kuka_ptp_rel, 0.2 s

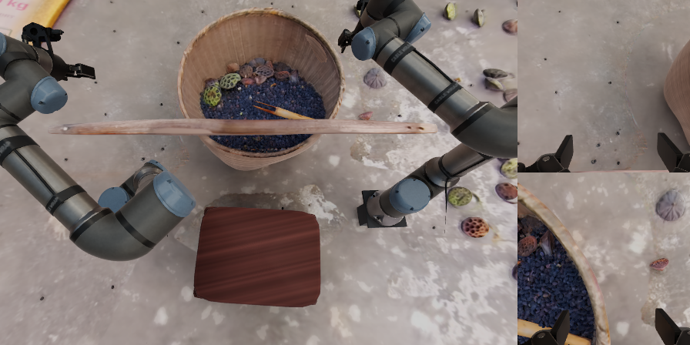R joints -58 -92 -92 -77 85 39, 549 -370 510, 17 0 -98, -15 -99 -2, 88. L joints -45 -54 -110 -86 71 41, 374 579 619, 47 0 -88, 1 -100 1, 88. Camera -227 19 1324, 34 -1 -94, -3 -100 0

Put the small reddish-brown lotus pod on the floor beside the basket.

R: PTP_REL {A1 3.43, A2 -4.55, A3 2.82, A4 2.37, A5 0.25, A6 -4.66}
